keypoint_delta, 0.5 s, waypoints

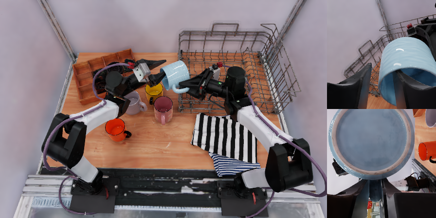R 62 651 483, -89 10 44, 5 99 -13, 16. L -3 621 550, 87 -30 39, 48 35 -80, 36. Camera 948, -1 86 50, 100 2 0

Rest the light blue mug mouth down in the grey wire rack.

R502497499500514497498482500 L491511498499505506504504497
